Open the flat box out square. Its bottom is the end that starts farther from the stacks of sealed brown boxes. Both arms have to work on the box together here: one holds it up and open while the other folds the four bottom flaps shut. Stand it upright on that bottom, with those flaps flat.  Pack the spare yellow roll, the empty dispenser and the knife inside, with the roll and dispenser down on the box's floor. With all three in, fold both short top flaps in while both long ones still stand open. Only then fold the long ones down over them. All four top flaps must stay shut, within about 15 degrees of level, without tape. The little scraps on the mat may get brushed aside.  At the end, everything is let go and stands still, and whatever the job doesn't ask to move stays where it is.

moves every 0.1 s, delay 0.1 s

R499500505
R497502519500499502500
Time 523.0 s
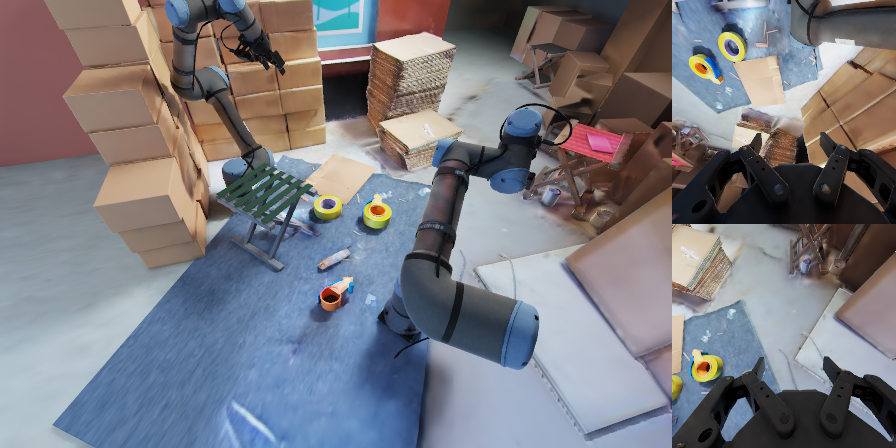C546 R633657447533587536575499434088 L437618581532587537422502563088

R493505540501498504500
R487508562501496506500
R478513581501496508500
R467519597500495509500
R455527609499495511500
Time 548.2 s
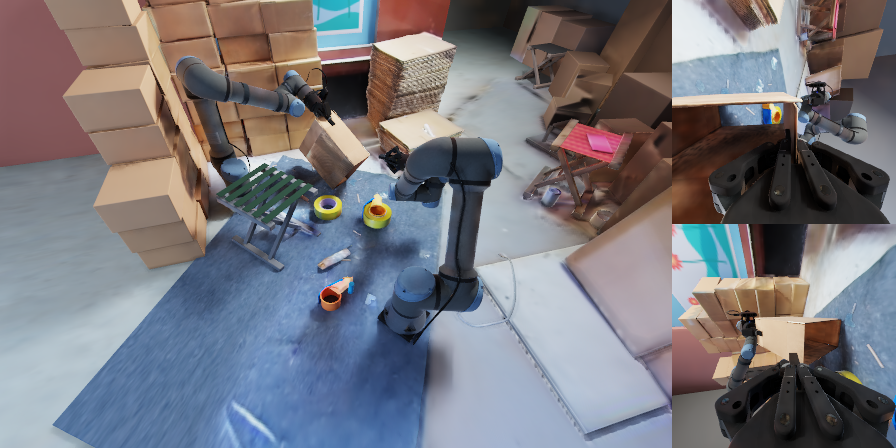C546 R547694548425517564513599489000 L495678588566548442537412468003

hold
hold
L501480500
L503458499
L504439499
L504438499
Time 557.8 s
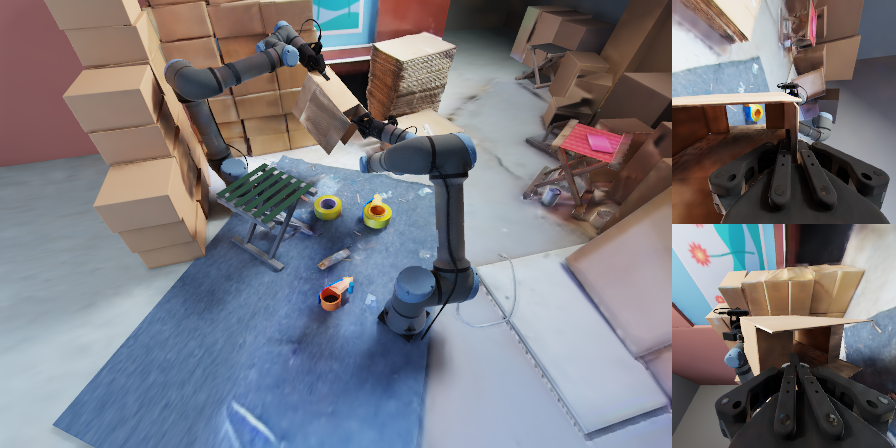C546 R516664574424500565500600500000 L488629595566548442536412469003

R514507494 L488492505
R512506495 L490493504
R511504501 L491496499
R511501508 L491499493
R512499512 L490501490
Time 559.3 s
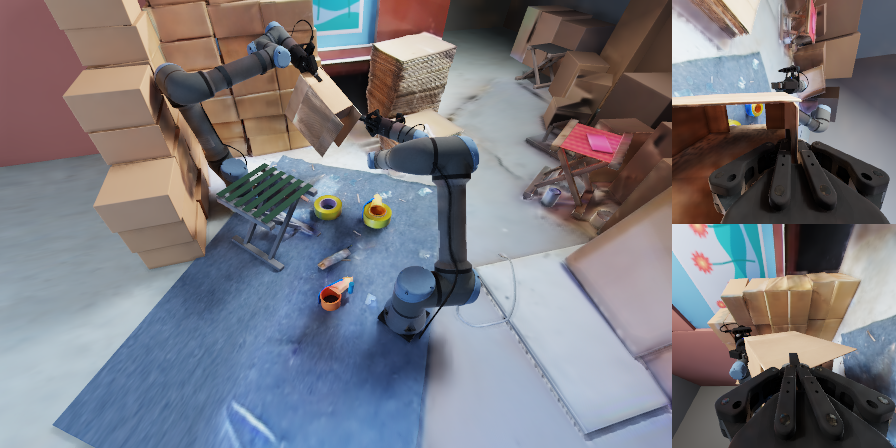C546 R523664579424500565500600499000 L482629590566548442536412469003

R488497487 L511500511
R490497490 L509500509
R489495494 L510502506
R488493497 L512504503
R486492497 L513505502
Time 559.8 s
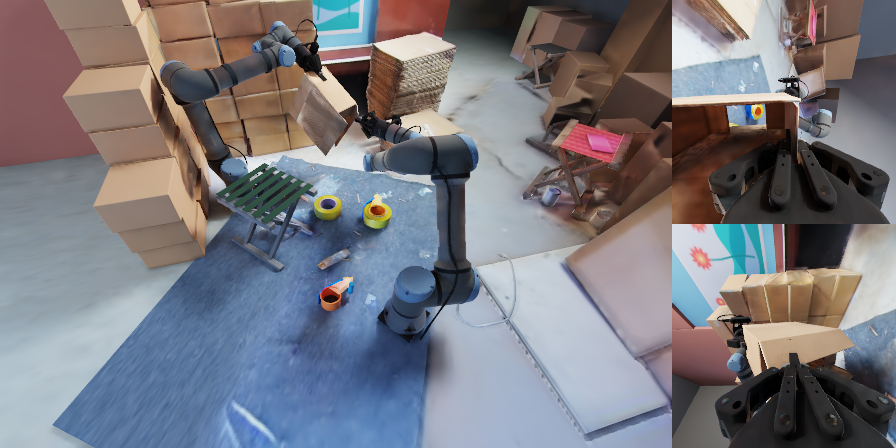C546 R518663576424500565500600500000 L487630593566547442536412469003

R488493499 L511506500
R490493501 L509506498
R494495502 L506505498
R497495501 L503503499
R502500495 L499498504
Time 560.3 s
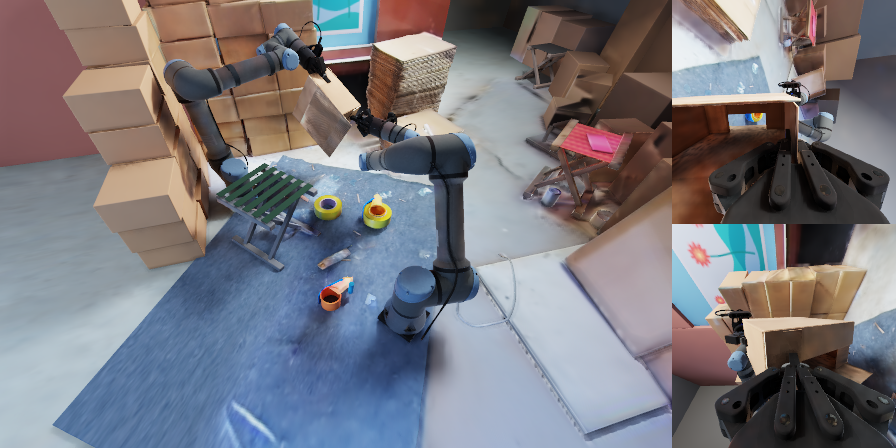C546 R514661576424500565500600499000 L490631593566547442536412469003

R503504490 L498495508
R505507486 L497492512
R505507486 L497492513
R506507487 L496492513
R506507486 L496492512
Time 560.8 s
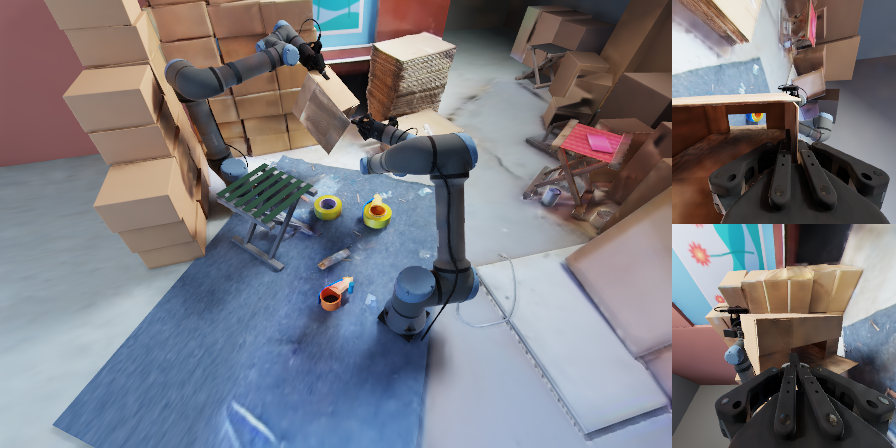C546 R516665571424500565500600499000 L489629597566548442536412469003

R506506488 L496493511
R500502487 L501496511
R494498487 L506499512
R490496486 L510501512
R490496486 L510501512
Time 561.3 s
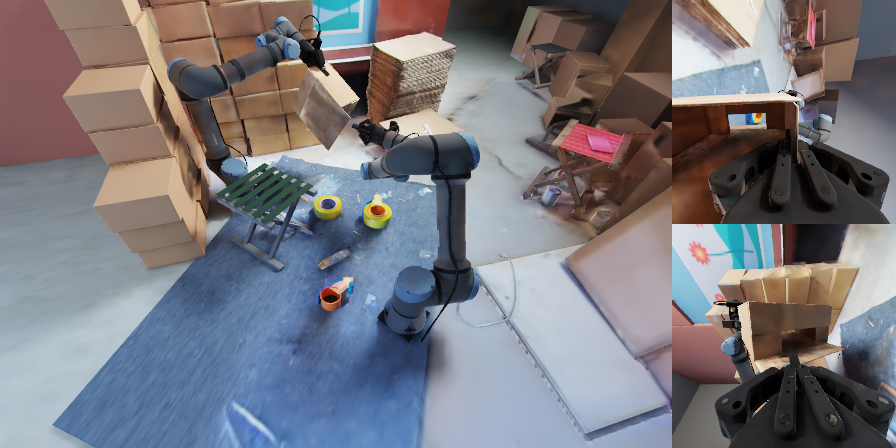C546 R515666566424500565500600499000 L489627601566548442536412469003

R490497486 L509501512
R490497486 L509501513
R493497491 L506501509
R493494499 L506503501
R492492506 L507505494
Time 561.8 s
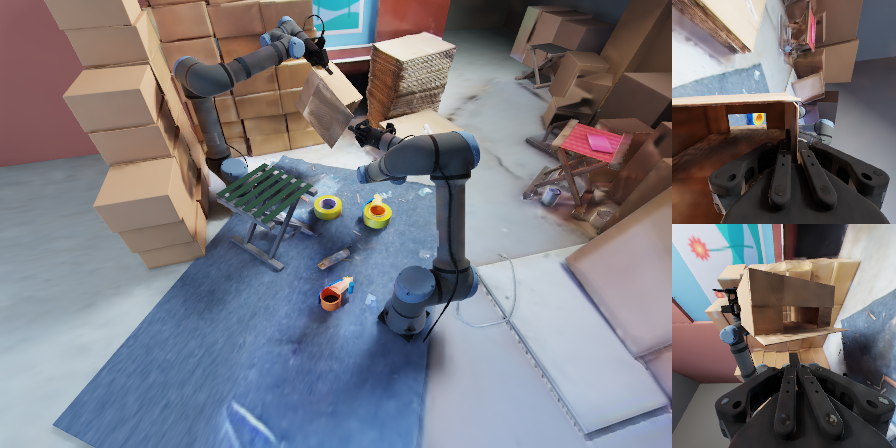C546 R511666561424500565500600499000 L493628606566548442536412469003

R492492507 L508506493
R500495509 L501503492
R506498511 L495502491
R510498514 L491501488
R510499514 L492501487
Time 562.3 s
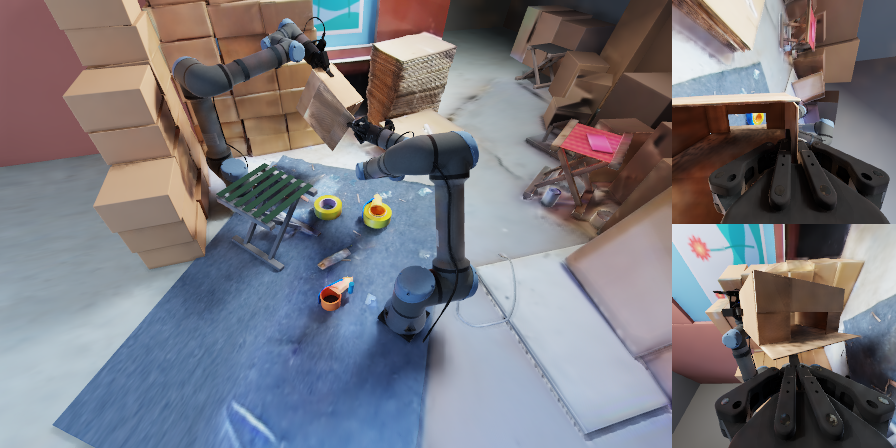C546 R511663565424500565500600500000 L493629602566547442536412469003

R508499511 L494500489
R504497512 L497502489
R502495513 L499504489
R501494515 L500505487
R499494512 L502505489
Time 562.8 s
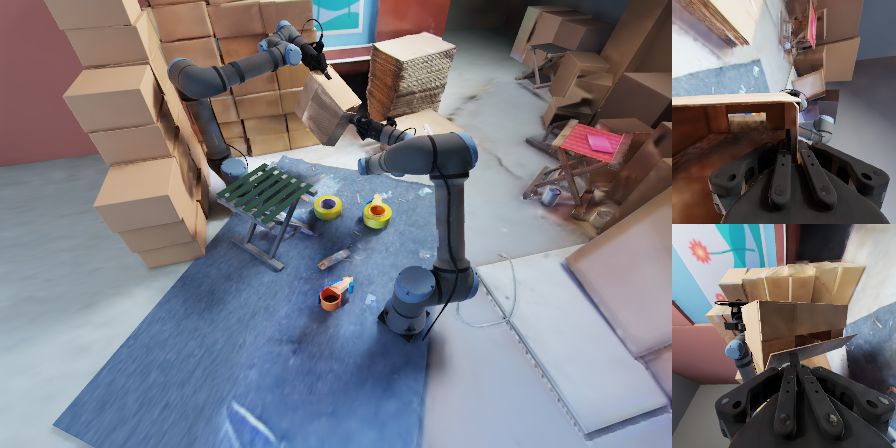C546 R513662571424500565500600500000 L491630597566547442536412469003

R496494510 L504505491
R497496505 L503504495
R498498502 L502502498
R512484490 L500488500
R523469481 L500475500
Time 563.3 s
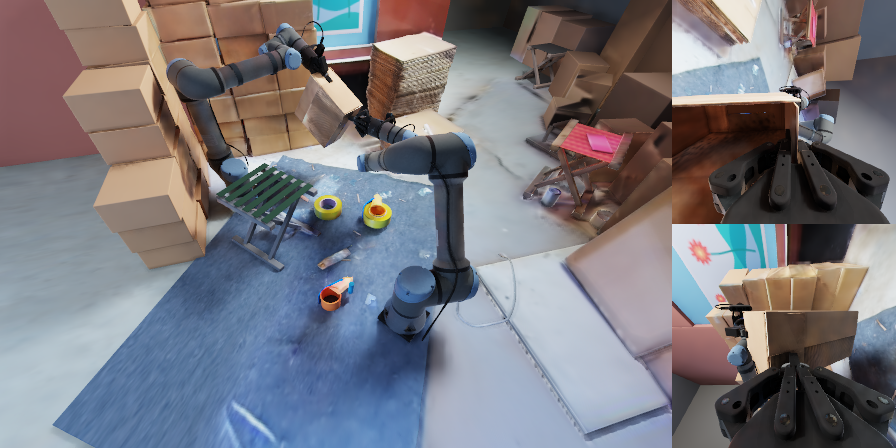C546 R512660573424500565500600500000 L492631595566547442536412469003

R521472482 L500477500
R509487492 L501491500
hold
hold
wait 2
R501499499500500500540
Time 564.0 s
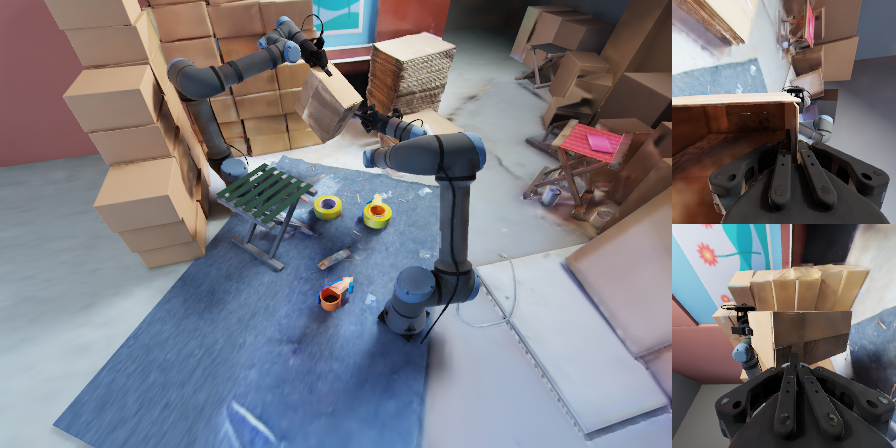C546 R518653569424500565500600500000 L492625595566547442536412469003

R502499498500500500540
R502499498500500500540
R502500498500500500540
R502500498500500500537
R503500498500500500525
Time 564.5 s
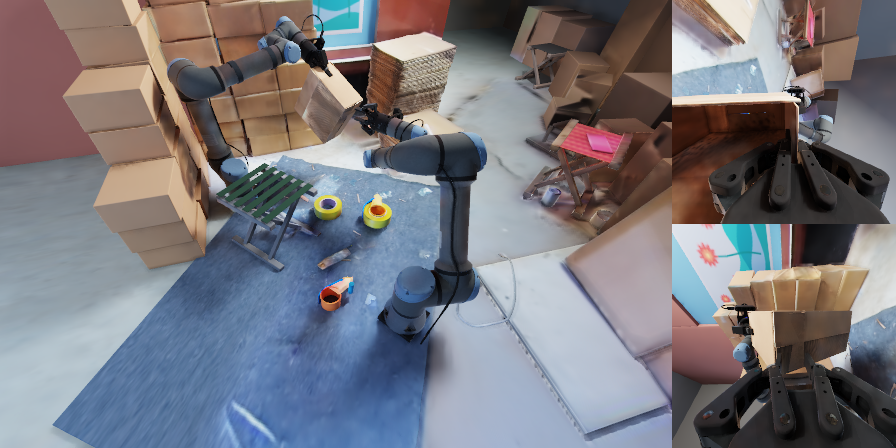C546 R518653568424500565500600500050 L492625595566548442536412469003

R503499498500500500513
R503499498
R502499498
hold
hold
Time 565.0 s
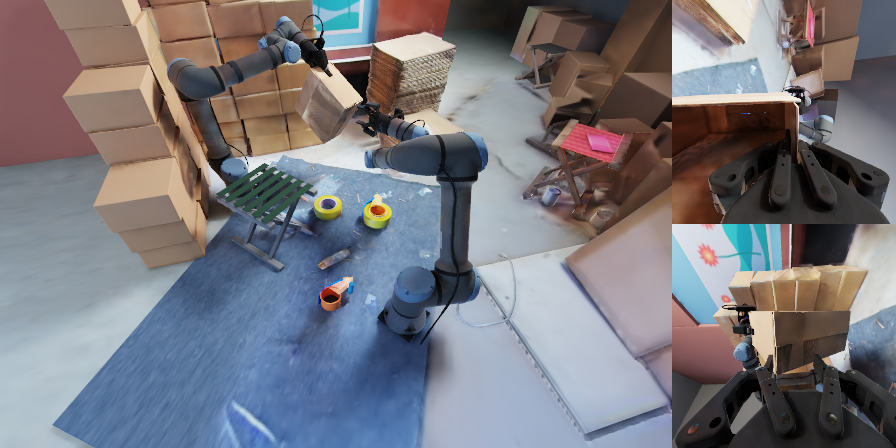C546 R519653567424500565500600499064 L492625595566548442536412469003

hold
R497503501499501500500
R490512502493501498500
R480527503486502497500
R472542501479503494500
R466556496475504492500
R465567487472504488500
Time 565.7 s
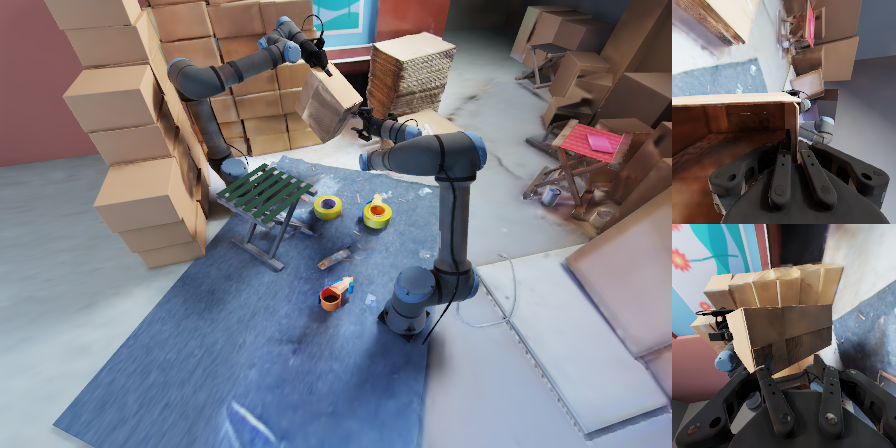C546 R512664568426516566504598481064 L492625595566548442536412469003

R466575478472503486500
R472578469472502484500
R478574463475501483500
R486564461479501484500
R491550466484500486500
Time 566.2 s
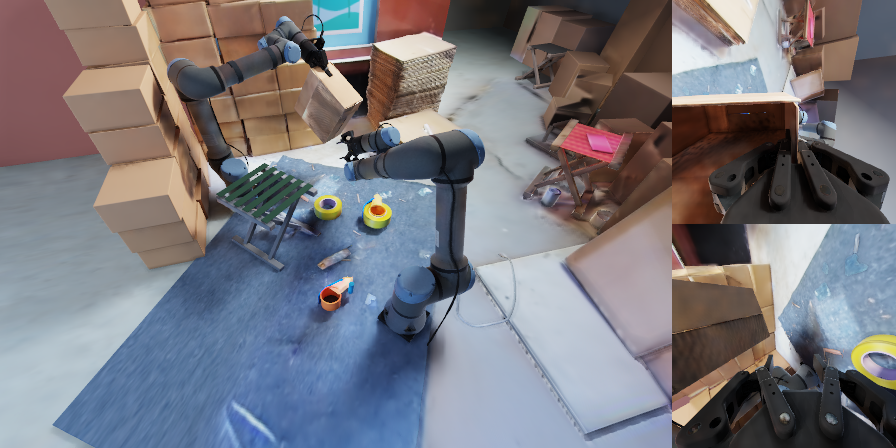C546 R499700554440561551525575439064 L492625595566548442536412469003

R496532477490500491500
R498514489496500496500
R499503497
hold
hold
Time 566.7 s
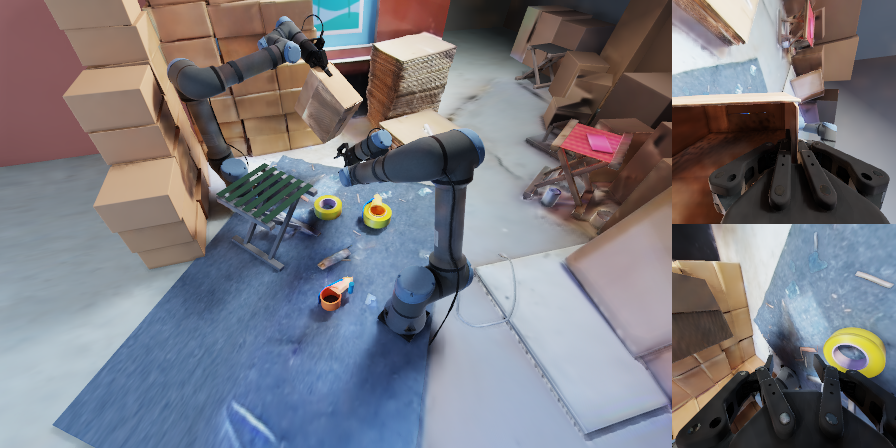C546 R498708548445570546531568433064 L492625595566548442536412469003

hold
R498504497498500498500
R494516488494500494500
R490531475489499489500
R488543462485499483500
R491550451483498478500
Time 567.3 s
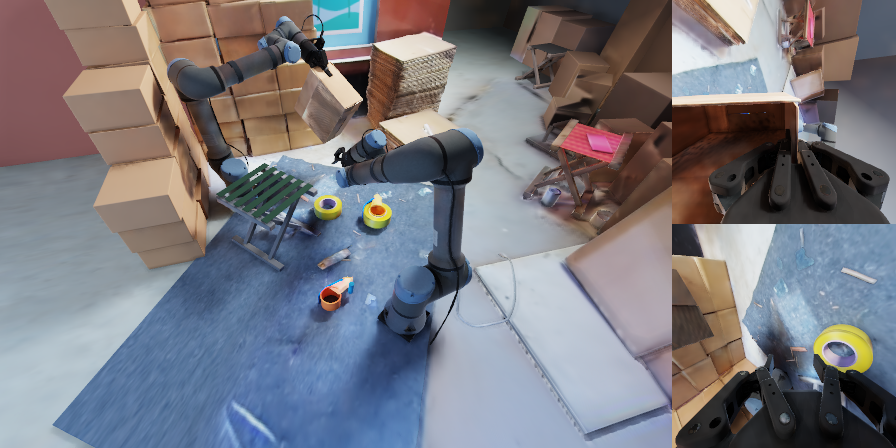C546 R496715543451578539537559428064 L492625595566548442536412469003

R496549443483497475500
R503544441484496474500
R508535445486495476500
R510525456490495480500
R508515471494496487500
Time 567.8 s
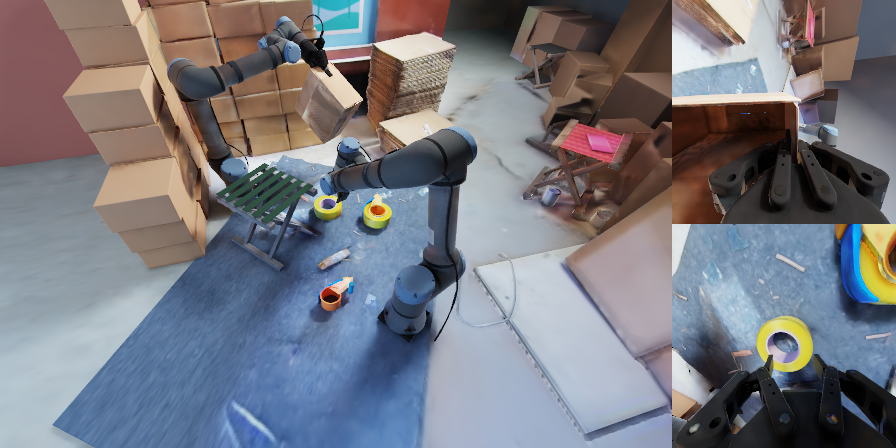C546 R496734519484598515556522420064 L492625595566548442536412469003

R504506487498499494500
R501502497
R501500500
hold
hold
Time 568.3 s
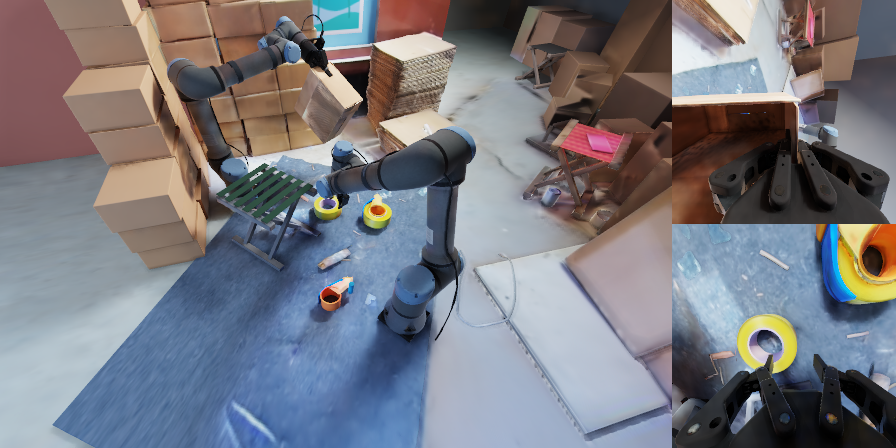C546 R497737513491599511559514421064 L492625595566548442536412469003

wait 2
R498520504
R496557509
R496573510
R499549505
R500516501
hold
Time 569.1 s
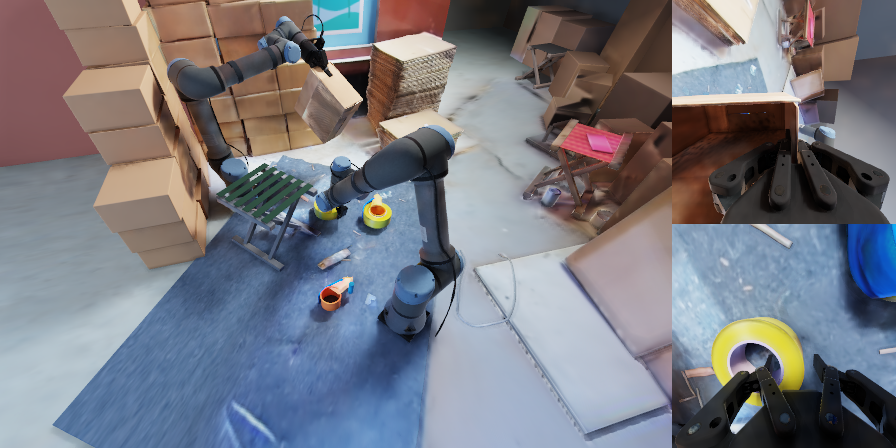C546 R496756516491599511559514421064 L492625595566548442536412469003

hold
hold
R500500500500500500460
R500500500500500500460
R500500500500500500460
R500500500500500500460
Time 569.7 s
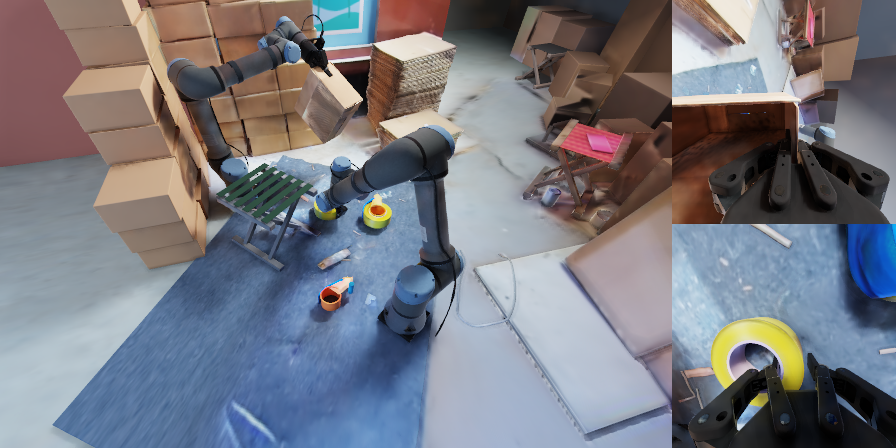C546 R496756516491599511559514421042 L492625595566548442536412469003

R500500500500500500463
R500500500500500500464
R500500500500500500464
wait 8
R502480497
R503460493501502499490
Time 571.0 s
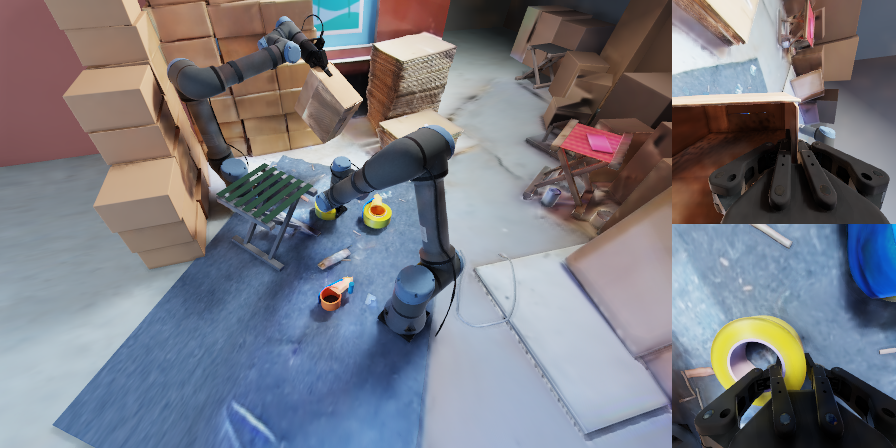C546 R496755516492599511559514421037 L492625595566548442536412469003

R505447483506506499490
R505449476510511498490
R508453469512513498490
R507453469512514498490
R508454468512513498490
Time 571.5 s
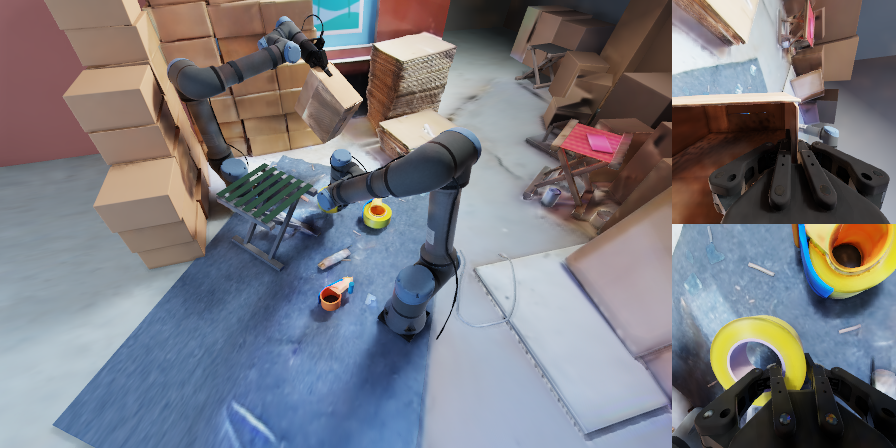C546 R499735506497597523549521415037 L492625595566548442536412469003

R508453468512514498490
R508453469512514498490
R508453468513514498490
R505470480508508499490
R502486491504503500490
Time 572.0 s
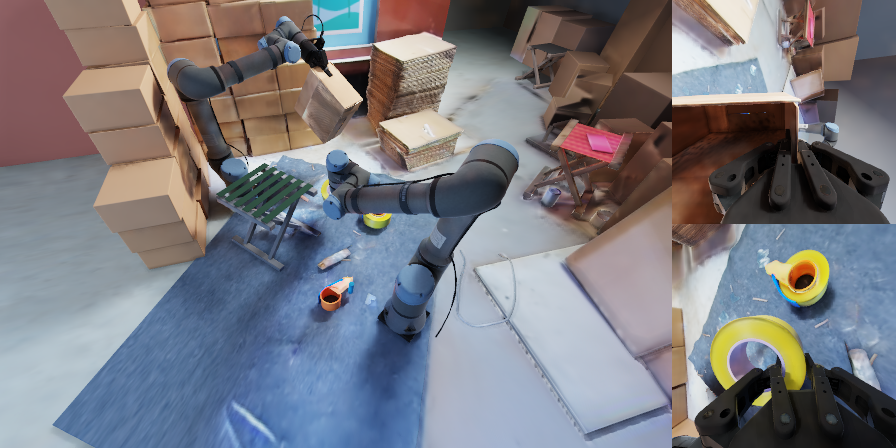C546 R503713491508591542530538412037 L492625595566548442536412469003

hold
R499499500
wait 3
R506492502503503501490
R524473504511509503490
R549451505521517506490
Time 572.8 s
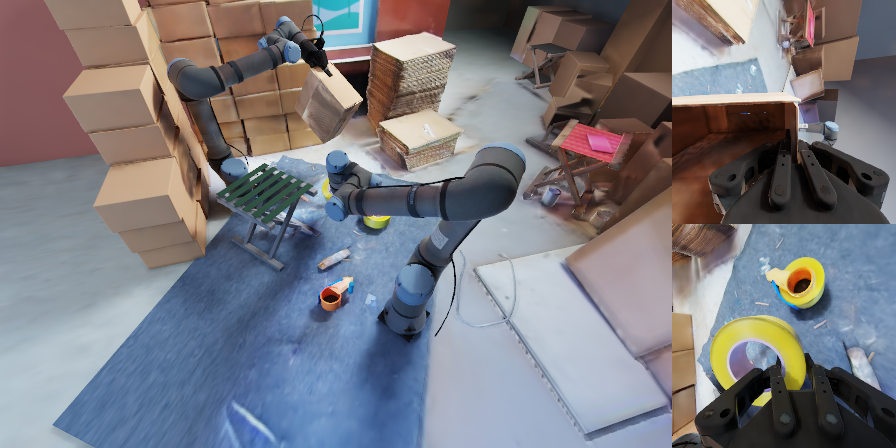C546 R505711492508590544528540413037 L492625595566548442536412469003

R568436505528523510490
R574434504530525514490
R567444502527522514490
R547463500519514510490
R522484499509506505490
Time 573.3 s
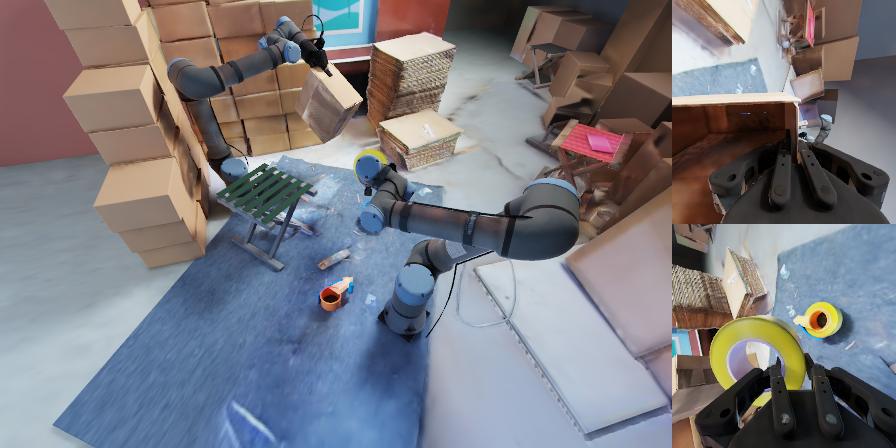C546 R535684493514566574489575435037 L492625595566548442536412469003

R505497500
hold
hold
hold
hold
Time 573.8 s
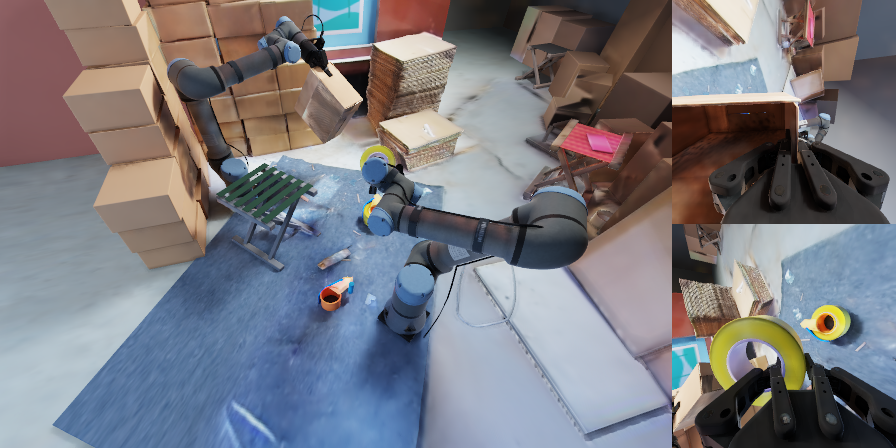C546 R536683493514564575487577437036 L492625595566548442536412469003

L503505499500500501497
L510519495500500506497
L521540489502501513497
L530561482504502520497
L536577476507503524497
L538589470510503527497
L537595465514504529497
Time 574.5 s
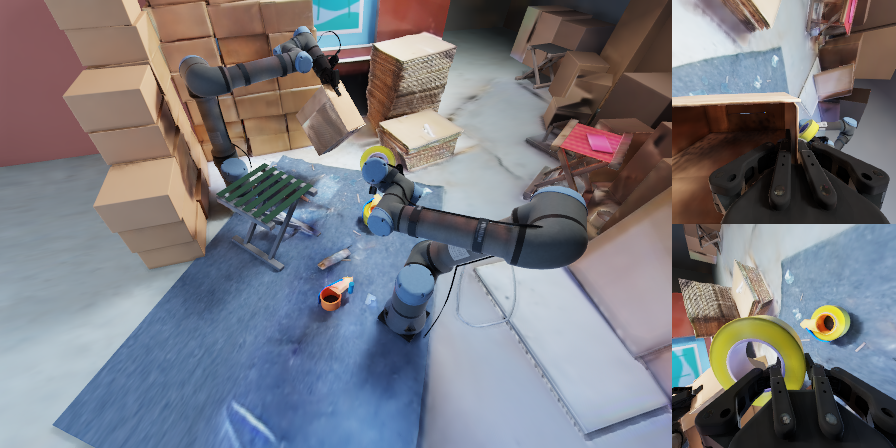C546 R536683493514564575488577437036 L503649588550566444556426463003

L534598462518504529497
L530595461522504527497
L526590461524503524497
L523580462526503520497
L519570465525503516497
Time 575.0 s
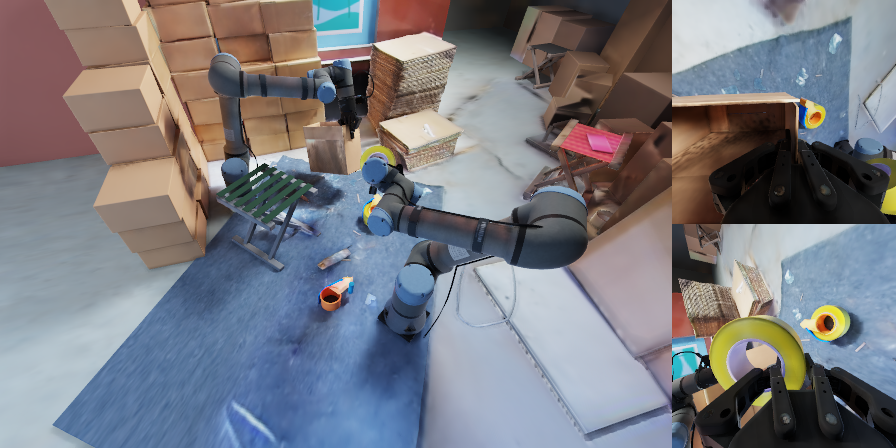C546 R536683493514564575488577437036 L519695569510595472577475441003

L516557469524504511497
L513545474521504508497
L510532480516503505497
L507519487510502503497
L502508495504501501497
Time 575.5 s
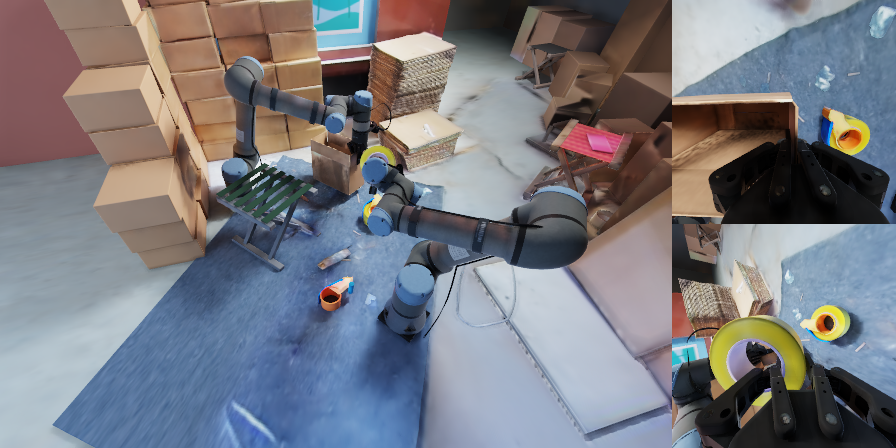C546 R536683493514564575488577437036 L524714558497600501575503434003

L501502499
hold
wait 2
L500505500
L500516500
L500521500
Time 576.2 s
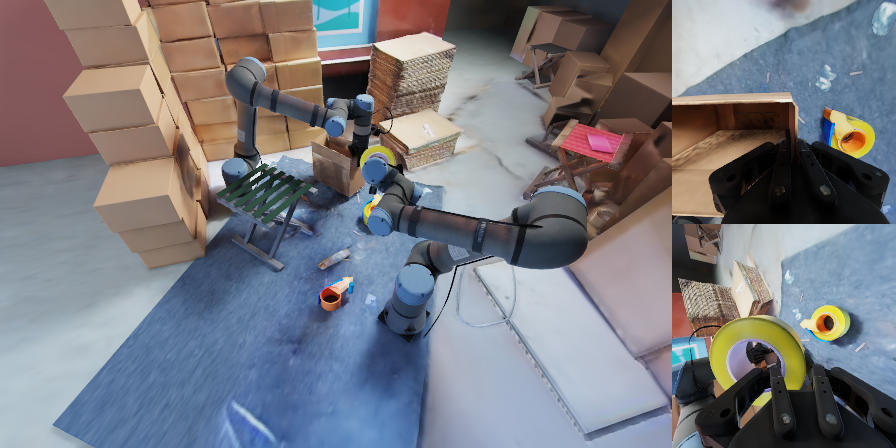C546 R536683493514564575488577437036 L525715557497600502575504434003

L500515500
L500505500
L499502501
L499502501
L499502501
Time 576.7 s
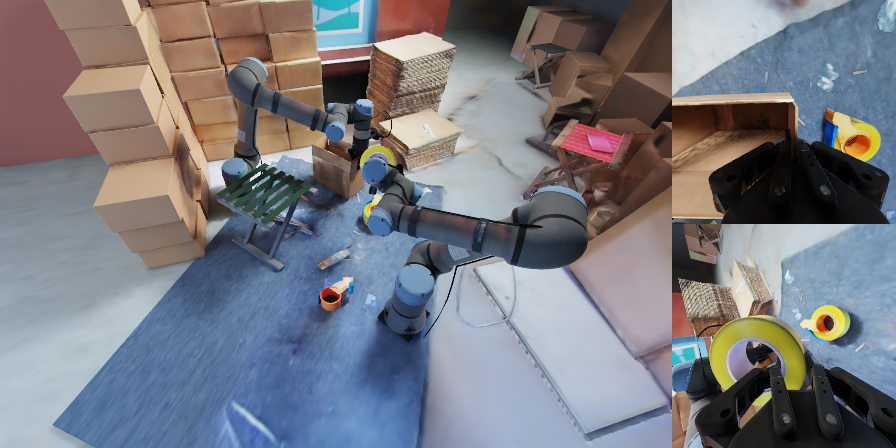C546 R536683493514564575488577437036 L525720557497600502575504434003

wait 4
L499501500501500500540
L499500500501500500540
L499476501500500500540
L500451500500500500540
L502431498498501499540
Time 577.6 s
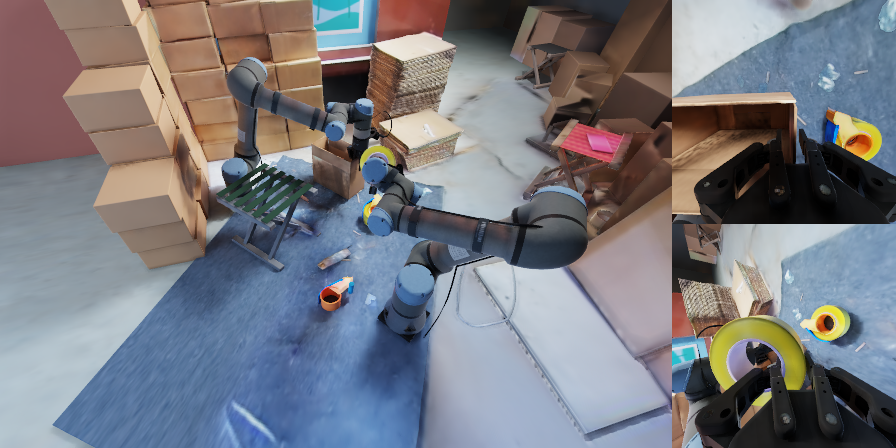C546 R536683493514564575488577437036 L524716557497600503575504434035

L502432496498502499537
L506447488492508497524
L509461482489513496512
L511473478485517495500
L511473477486517495500
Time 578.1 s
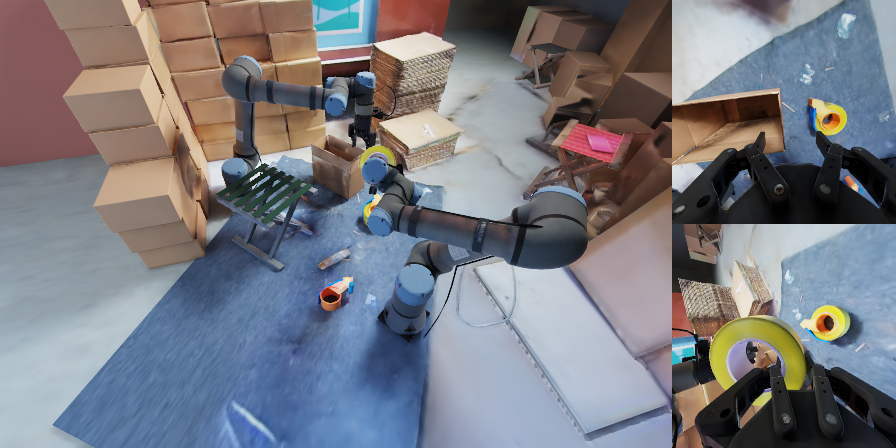C546 R536683493514564575488577437036 L527690551501600491565492424079

L511475478485517495500
L511475478486517495500
L511475478485516495500
L511475478486516495500
L511475478485516495500
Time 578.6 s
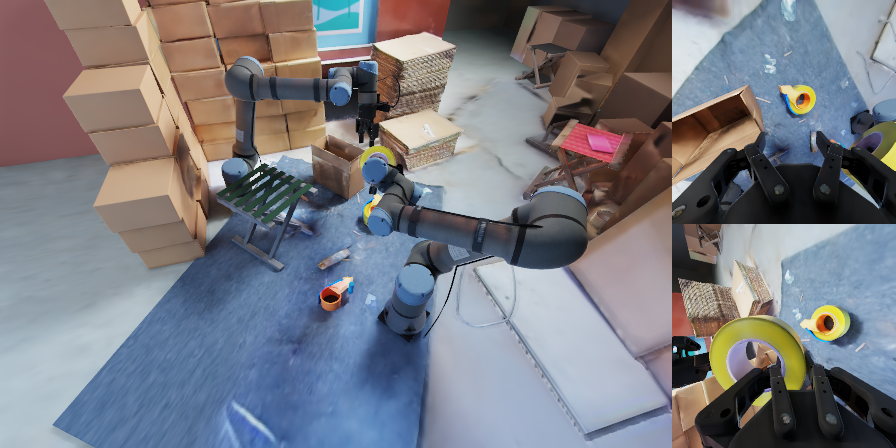C546 R536683493514564575488577437036 L532679541503594467542469415079

L511475478486517495500
L511475478486517495500
L511475478486517495500
L511475478485516495500
L510475478485516495500
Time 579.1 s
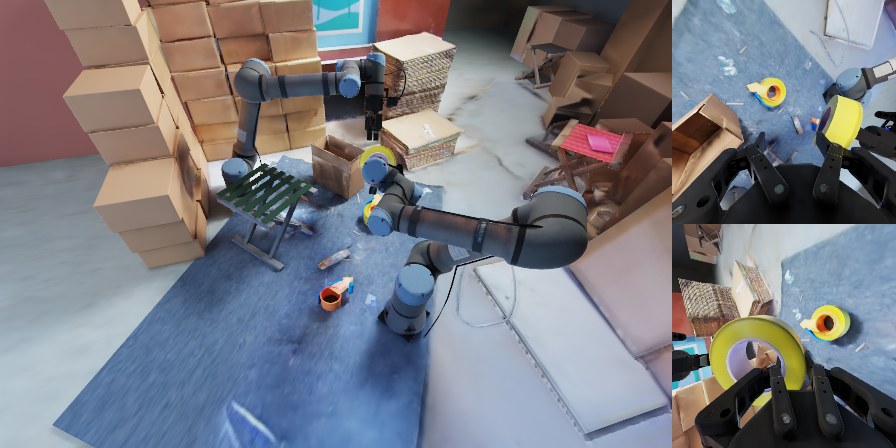C546 R536683493514564575488577437036 L537668531498584447516447416079

L510474478485516495500
L510474479486517495500
L511475478486517495500
L511475478486517495500
L507484486491510497500
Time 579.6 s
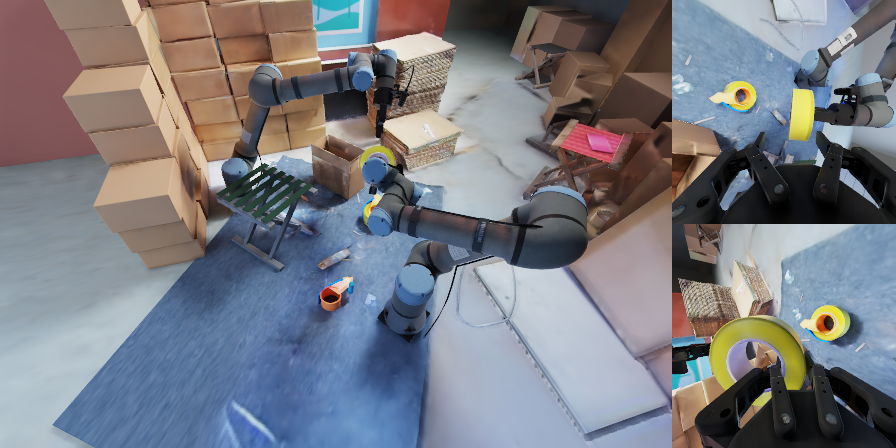C546 R536683493514564575488577437036 L541657522489572432493431428079

L503493494496504498500
hold
hold
hold
hold
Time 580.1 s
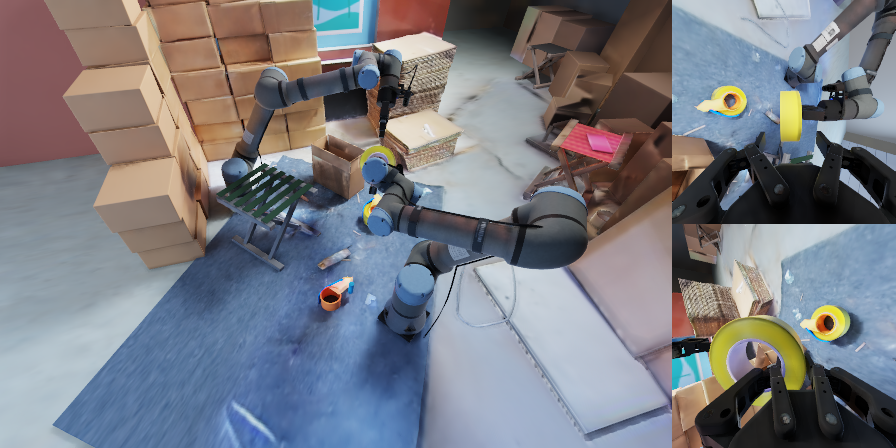C546 R536683493514564575488577437036 L542654520486569429487427433079

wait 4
L500506493
L498520478
L494533465
L492532467
L494517482
L498505495
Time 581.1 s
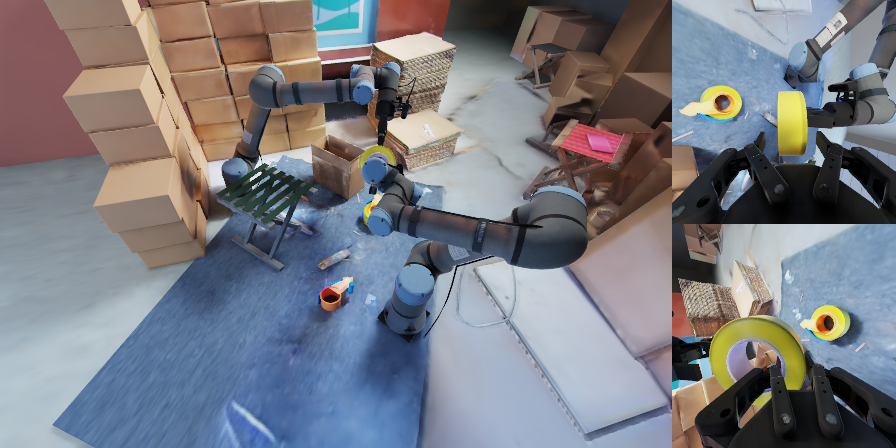C546 R536683493514564575488577437036 L540665509486569429487427433079

hold
hold
hold
L500500500500500501460
L500500500500500501460
L500500500500500500460
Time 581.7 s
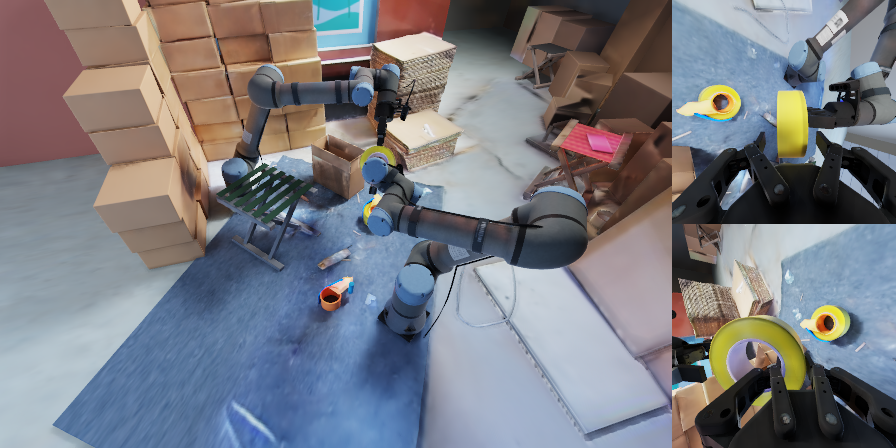C546 R536683493514564575488577437036 L540664509486568429487427433062

L501501500500500500460
L500502501500500500460
L500501501500500500460
L500502501500500500460
L500501501500500500460
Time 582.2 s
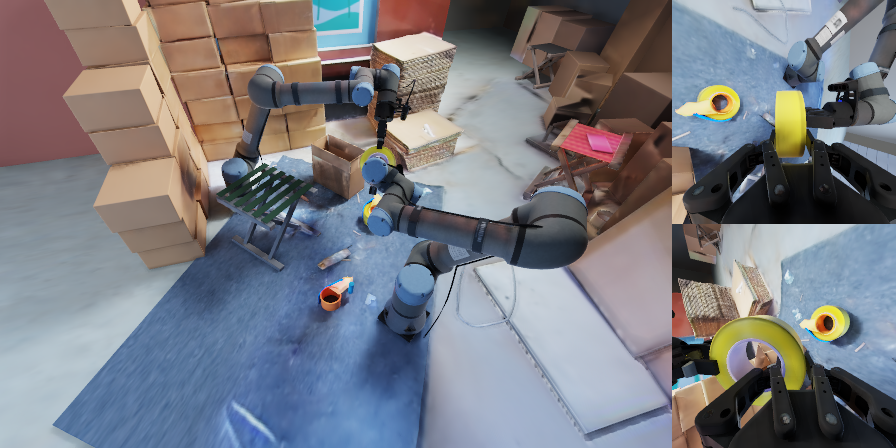C546 R536683493514564575488576437036 L540664509486568428487427433046

hold
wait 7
R500499499500500500514
R500499499500500500512
R498489487500500500512
R495481475499500500507
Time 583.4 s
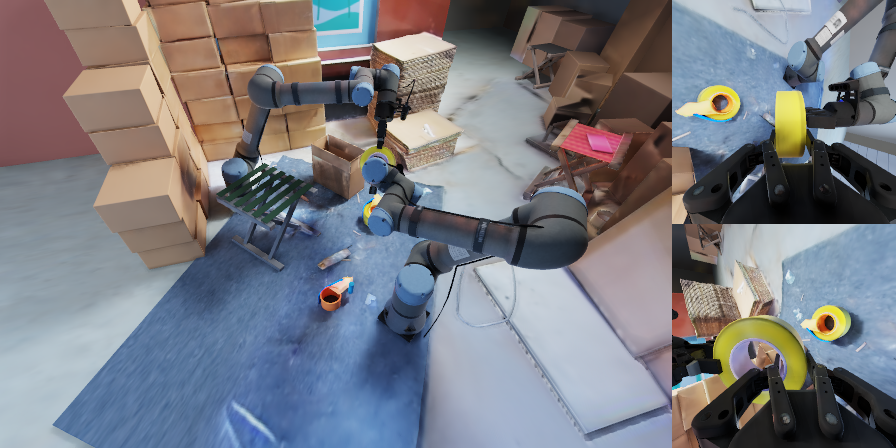C546 R537682493514564576488577437045 L540664509486568428487427433046

R493472466
R494473466
R496484478
R498494490
R501502500
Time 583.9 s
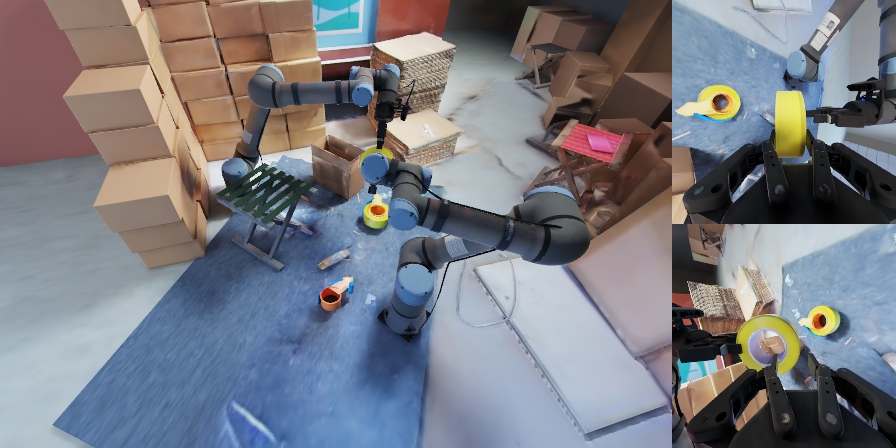C546 R534672481514564575487577437049 L540665509486568428487427433046

R501503500
R501503499
R500503499
R500502499
hold
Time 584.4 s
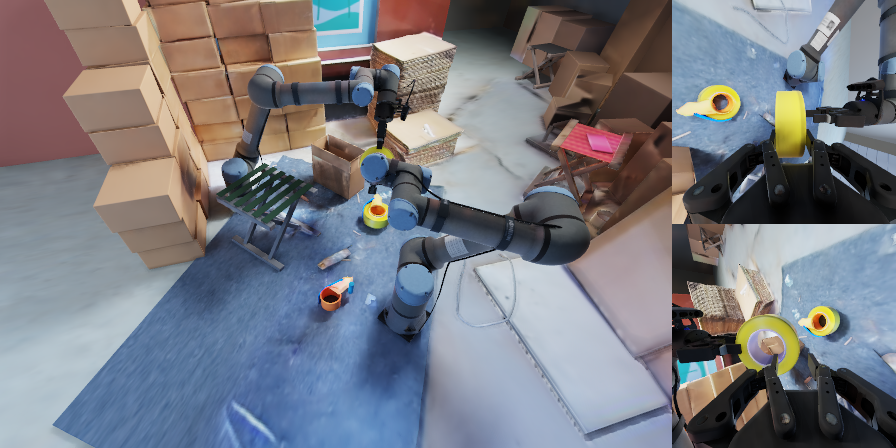C546 R534672481514564575487576437049 L540665509486568428487427433046

hold
L498501504502501499490
L490502517506503495490
L479504537512506490490
L466504556517509486490
L458505572522512484490
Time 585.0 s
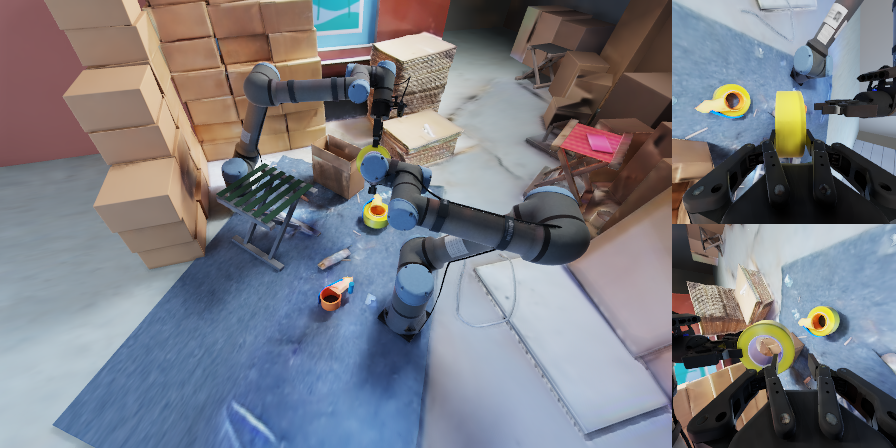C546 R534672481514565575487576437049 L534666520489578438476437426046

L451504584526514483490
L446502592529516483490
L442499594530516486490
L442496592530516489490
L444494585528514491490
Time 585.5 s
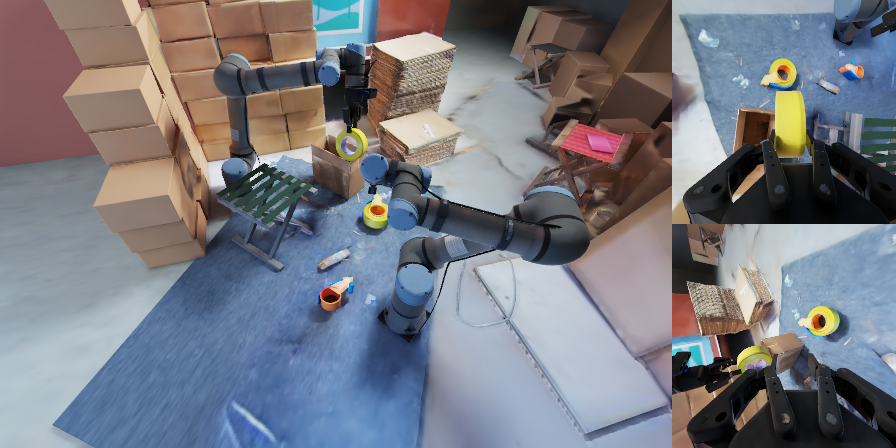C546 R534673481514565575487576437049 L509668560499598479447482417046

L451493573524512494490
L460493556519509496490
L475494535512506498490
L488497515506503499490
L498499504
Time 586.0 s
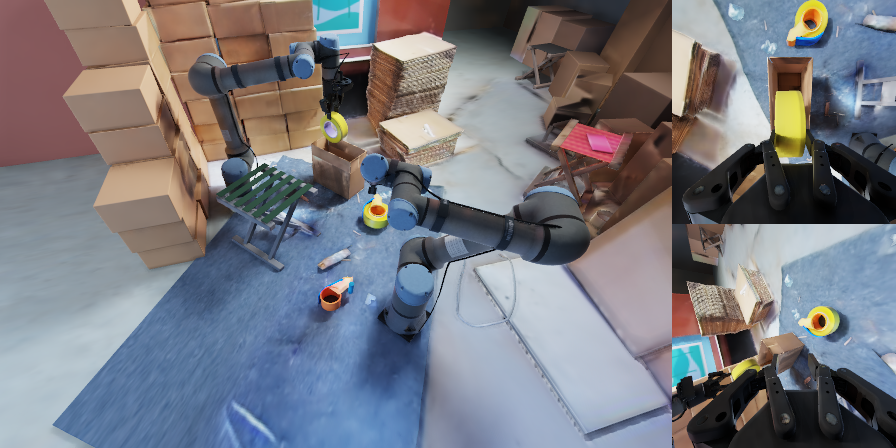C546 R534673481514565575488576437049 L493665583504600505435507424046

hold
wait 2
L502507500
L506526500
L510551501
L511574501
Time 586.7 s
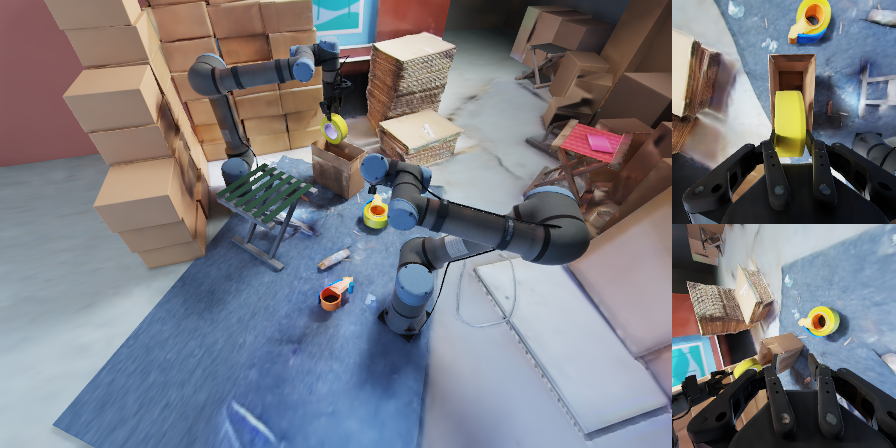C546 R534673481514565575488576437049 L495673583504600506435507424046

L507587502
L499591502
L492585502
L489569501
L491544501
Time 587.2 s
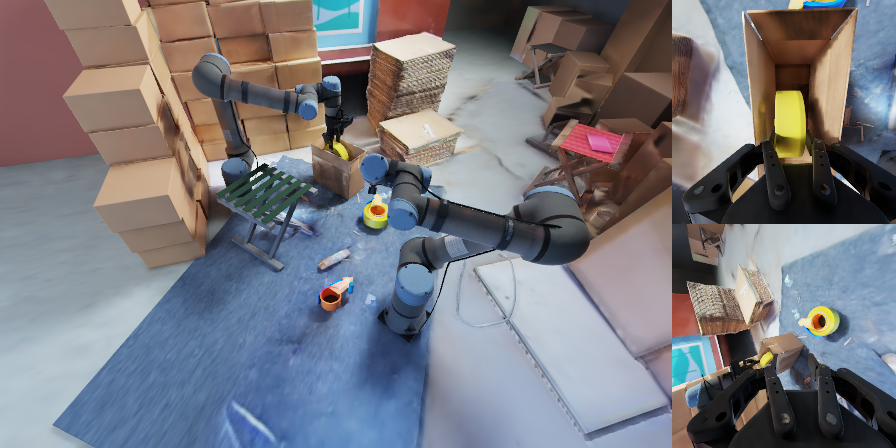C546 R534673481514565575488576437049 L495708584504600506435507424046

L495519501
L498505501
hold
hold
hold
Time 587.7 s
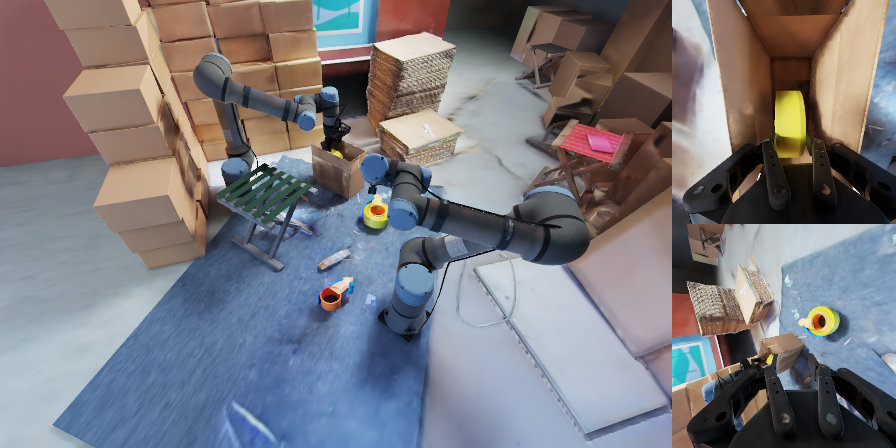C546 R534673481514565575488576437049 L493716584504600506435507424046

L501508503502499498490
L502525507506500495490
L501539511509500492490
L499535509509500492490
L499518505505500496490
L500504500
